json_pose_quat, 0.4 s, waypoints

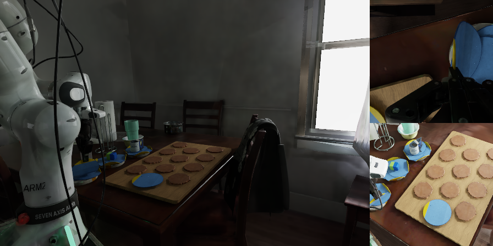R 197 289 114, -5 -1 -100, 2 100 -1, 2. Camera -123 -622 437, 69 69 -21, 70 -71 -4
{"arm": {"position": [0.197, 0.289, 0.114], "rotation": [0.026, -0.009, -1.000, 0.007], "gripper": 0.002}}

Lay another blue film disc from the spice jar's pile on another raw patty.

{"arm": {"position": [0.288, 0.217, 0.170], "rotation": [0.016, 0.048, -0.996, -0.067], "gripper": 0.001}}
